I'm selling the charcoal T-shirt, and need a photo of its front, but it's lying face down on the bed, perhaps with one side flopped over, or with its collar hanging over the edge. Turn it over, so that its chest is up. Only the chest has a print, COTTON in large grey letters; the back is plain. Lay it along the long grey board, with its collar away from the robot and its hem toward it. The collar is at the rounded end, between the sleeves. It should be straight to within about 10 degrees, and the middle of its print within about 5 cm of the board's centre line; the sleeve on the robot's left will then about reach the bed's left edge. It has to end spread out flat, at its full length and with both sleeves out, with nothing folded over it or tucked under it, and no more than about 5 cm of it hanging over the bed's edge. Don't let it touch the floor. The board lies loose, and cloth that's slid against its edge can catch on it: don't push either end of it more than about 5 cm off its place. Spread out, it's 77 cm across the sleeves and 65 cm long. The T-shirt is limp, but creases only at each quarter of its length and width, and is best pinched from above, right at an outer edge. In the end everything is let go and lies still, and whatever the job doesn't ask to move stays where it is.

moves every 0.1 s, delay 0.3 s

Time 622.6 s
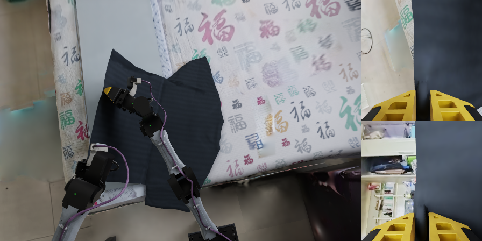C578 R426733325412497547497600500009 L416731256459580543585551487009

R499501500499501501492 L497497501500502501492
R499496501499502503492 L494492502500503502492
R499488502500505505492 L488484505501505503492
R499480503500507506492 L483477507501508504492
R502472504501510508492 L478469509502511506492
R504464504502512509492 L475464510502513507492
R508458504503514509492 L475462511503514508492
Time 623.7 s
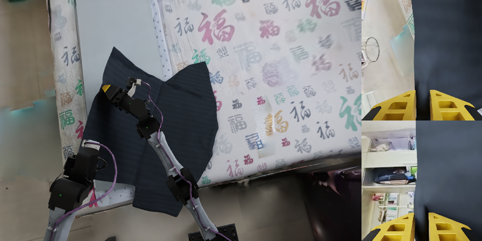C578 R425729327419494558493600500009 L408724260460579547581555478009

R517469501501515502492 L483464516506519509492
R518471500500515500492 L485462517507521509492
R520471499499516499492 L487462517507522509492
R522471497499517498492 L488463519508522509492
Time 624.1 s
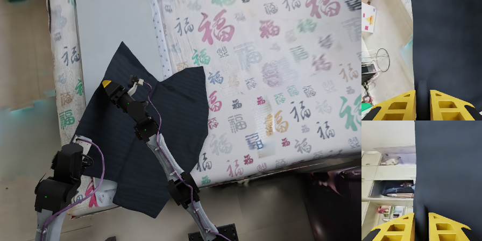C578 R428720329427490567489599503009 L402719264461576552575559471009

R523469495499518497492 L489462521509523510492
R527469494499519497492 L492462523510524510492
R529469493498519496492 L494462524511524511492
R531469491497519496492 L497462526512525511492
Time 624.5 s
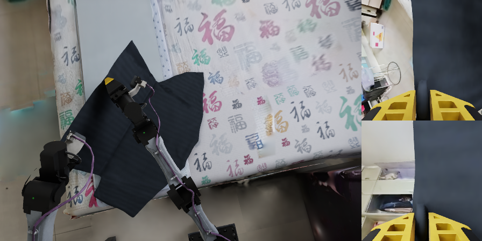C578 R432715330437493578492600503009 L397714269465572560566564462009

R532470490497519496492 L499463527513525511492
R534470488497519496492 L502462528514525512492
R535470486497519496492 L503463529515524512492
R536469483497519497492 L507461529517524512492
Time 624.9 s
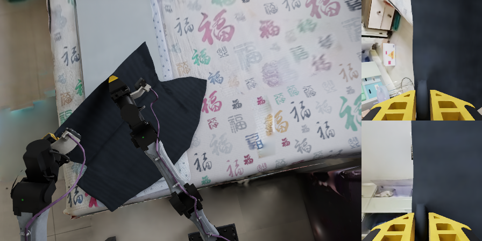C578 R440708329454499589498600500009 L394707276473565571552571454009

R537467480497519497492 L509460527518524512492
R538464476498519498492 L512456524519524511492
R538460472498519498492 L514453522520524511492
R540456466499518499492 L518448517522524511492
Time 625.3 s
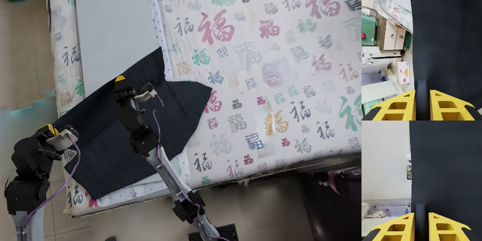C578 R449702326472505596503600495009 L394702283484557580538579452009

R541453462500518500492 L521446512523524511492
R541449455501517501492 L524444502523522510492
R539450450501515501492 L525441492523520510492
R535455445502512502492 L525441478521517509492
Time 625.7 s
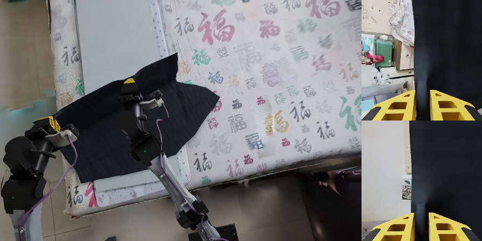C578 R459696321490510599506599491009 L397695288495548588526585455009

R532458442503510503492 L526442464518515509492
R529462444503508504492 L526445457516512508492
R528465449504507504492 L524449456516510508492
R521474460503505503492 L519459462514508507492
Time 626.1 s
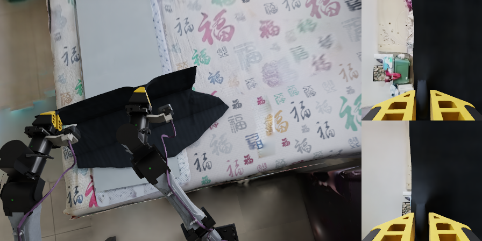C578 R472682307507511599507599488009 L404685289510534594515592465009

R515482470502503503492 L513468470512506506492
R508489482502501503492 L508475481510505505492
R503494490502500503492 L504480487508503505492
R501495494502499503492 L503481489507503505492
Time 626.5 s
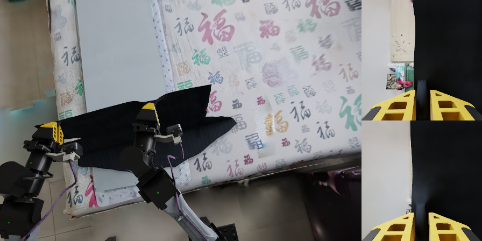C578 R480673292514510598506599489009 L411675279516526595510596473009

R501494494503499503492 L503480489508503505492
R501494495503499503492 L502480489508503505492
R501493495503499503492 L502480489508502505492
R500490495503499503492 L502478489508502504492
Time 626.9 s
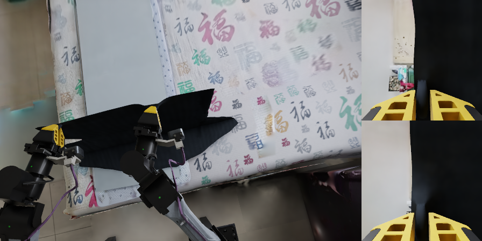C578 R481672290516510598505599489009 L412675278517525595509596474009

R500490496503499502492 L501479490507501503492
R499493498 L500485493505501502492
R499497500 L500493498
L500498501
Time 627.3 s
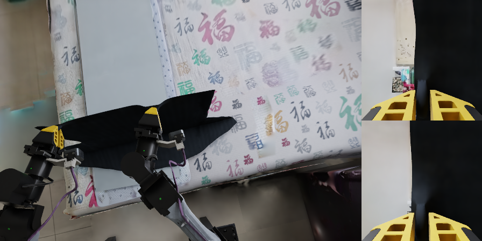C578 R481672289516510598504599490009 L412673276518522596506597476009

R499502502 L500501502
R499503502 L500501502
R499502501 L500501502
R498502501 L500501502
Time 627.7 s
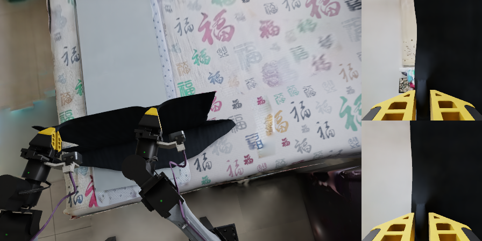C578 R481670289515508599502600492009 L413670275519519596504598480009

R498502501 L500501502
R499502501 L500501502
R499502501 L500501502
R499502501
R499502501
R499502501
R499502501
R499502501
R499502501 L500502502
R499503501 L500502502
R499503501 L500502501
R499503501 L500502501
R498503501 L500502500
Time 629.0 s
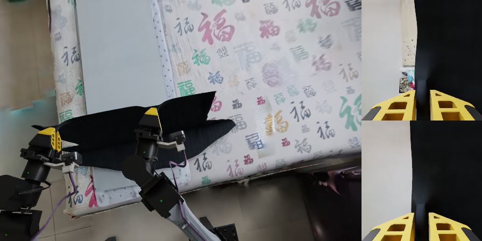C578 R481670289515508599502600492009 L413669275519518596504598480009

R498503501 L500502500
R498503501 L500502500
R499497501502499500492 L500496500502500500492
R499491500505499501492 L500490499504500501492
R499477498510499502492 L500477498509500502492
R500464495513499502492 L501463496514500503492
R502446493518500503492 L502445495522501504492
R503434491522500504492 L502433495527501505492
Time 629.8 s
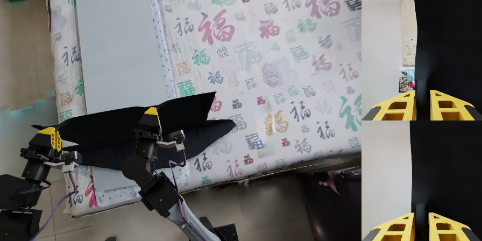C578 R481669289515506599502600494009 L412669275518518597504598481009

R503423489526500505492 L502422494532500506492
R502420491528500506492 L503416492535500507492
R500426492530500506492 L503420488535499508492
R498432491530499506492 L502426486534499508492
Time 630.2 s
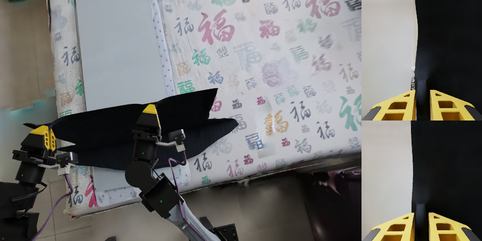C578 R481657288515491599500600509009 L413657274519505598503600495009

R500446480524498505492 L504441477527499507492
R501455470519498503492 L505451467521499505492
R505478455506498501492 L508475451509499503492
R507495441497497500492 L508492436500498501492
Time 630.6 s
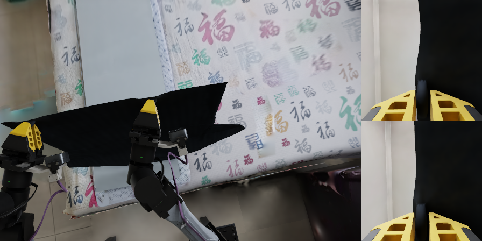C578 R483636285518467593495594534009 L414636272520476595497597525009

R511515433490497499492 L511511424492499500492
R513526433487497499492 L513522422488500499492
R508543455486498498492 L509541443484500499492
R502557477485499497492 L503556467481499498492
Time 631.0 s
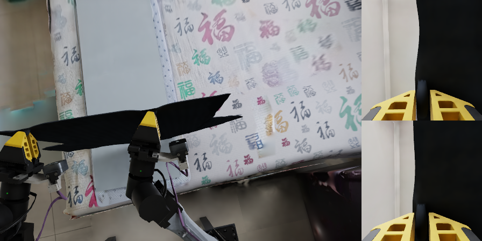C578 R484633274518465592495593536009 L415634263518473595496596528009

R494563506487500497492 L496563499480497497492
R491563523489500498492 L494564518480497497492
R488551540492499498492 L491551535485497498492
R486542551495497499492 L491541546489498498492
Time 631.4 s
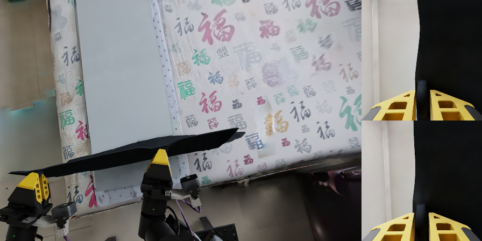C578 R489643257516475596495596526009 L420643245522485596498599515009

R484533563497497499492 L489532559493499499492
R482530571498496500492 L487526565496498500492
R482520571501495501492 L488514563
R484508568503495503492 L489502558506500502492
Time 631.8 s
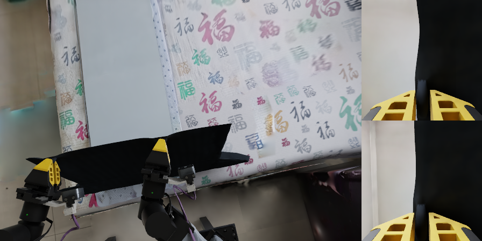C578 R488656265518481597498598519009 L419657253520500598501600500009

R486501562506494503492 L490493554510501502492
R486498560507494503492 L491491552511501503492
R488499556507495504492 L492491550512501504492
R488499555508495504492 L493490547513501504492
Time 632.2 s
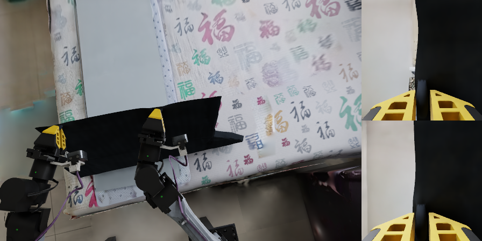C578 R484668290519485597501599515009 L414669278518508598503600492009

R489499547508495504492 L494490539513501505492
R490499541508495504492 L495490534512500505492
R491497531507495504492 L496489524511500504492
R493496524507495503492 L497488517510501504492
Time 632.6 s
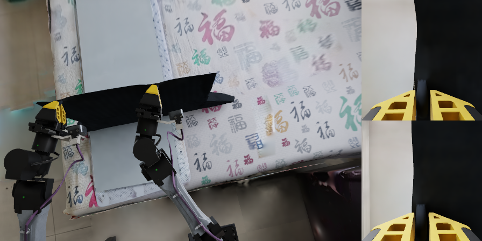C578 R481669306519482596500598519009 L412671294518503598503600497009

R493496516505495503492 L498488508508501504492
R494496510504496503492 L498488503507501503492
R494497507504496503492 L499489500506501503492
R494499506503496502492 L499491500505501503492
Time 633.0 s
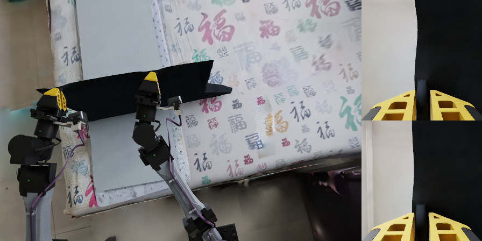C578 R480670317518477596499597523009 L411672305517496598502600503009

R494499506503496502492 L499492500504500503492
R494500506503496502492 L499492500504500503492
R494500506502497502492 L499493500504500502492
R495502505501497502492 L500496500503500502492
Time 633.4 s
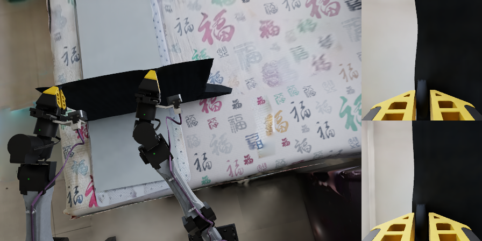C578 R480670317518476596498597524009 L411671305518495598501600505009

R496502503 L500498500
R497503501
R498503501 L502501500
R499503501 L502502501
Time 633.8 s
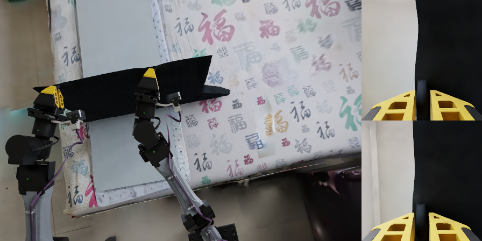C578 R479669319516474595496596527009 L410669305518492598499600508009

R499503500 L502503501
R499503500 L502503501
R499503500 L502503501
R499503500 L502503501
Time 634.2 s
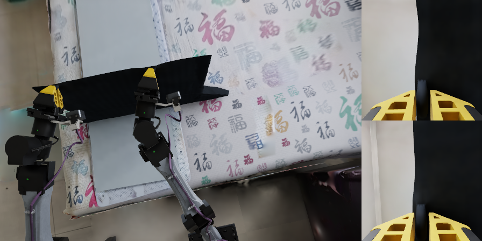C578 R479669319516474595494596527009 L410668305518491598498600510009

R499503501 L502503501
R499503501 L502503501
R499503501 L501502500
R499503501 L500502500
R500503501 L500502500
R500503501 L501502500
R499503501 L501502500
R499503501
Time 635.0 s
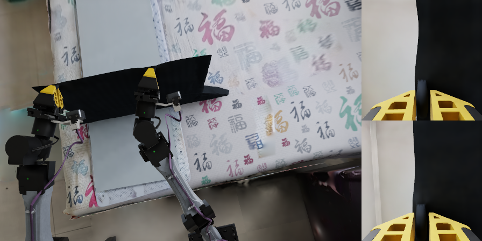C578 R479669319516474595494596527009 L410669305518491598498599510009

R500502501
R500502501
R499502501
R499502500
hold
R501504498498500499492 L500503497498500499492
R502505495496500499492 L501505494496500499492
R505508487493500498492 L504507487494500499492
R508504478491500498492 L505502476494500499492
R512500465490500498492 L508498464494500499492
R515498458489501499492 L510497456493500499492
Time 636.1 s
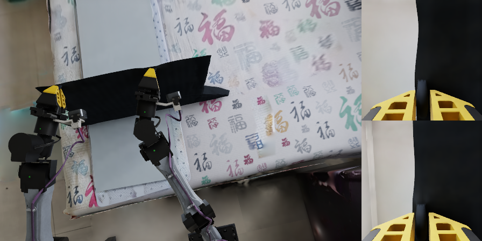C578 R479674320515478596496597523009 L410674307518495598499600505009

R517499453488502499492 L512496452493500499492
R518503452487502498492 L513499452493499500492
R519512452485502498492 L514508453491499499492
R520520452484503497492 L515517454490499499492
